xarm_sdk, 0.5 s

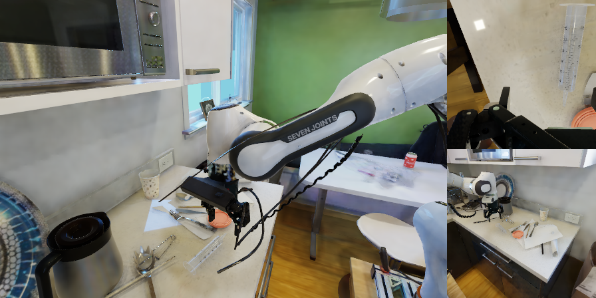R 545 90 122, 0 -1 -100, 98 -21 0, 88. Camera 335 548 554, 40 -85 -36, -90 -43 1
arm.set_servo_cartesian([545.2, 90.2, 122.2, -180.0, 0.4, 77.9])
arm.set_gripper_position(849)

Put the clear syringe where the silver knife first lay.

finish()
